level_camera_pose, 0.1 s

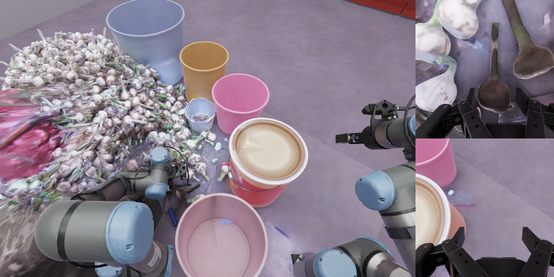R 493 647 442, 2 87 50, 100 -1 -2, 87. L -199 1060 448, 0 100 0, 17 0 -98, 65. Camera 1083, -1 82 57, 100 1 0
R623662360502587550600499498087 L450765362500600500517500402065

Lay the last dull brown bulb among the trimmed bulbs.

L450755362500600500517500402088
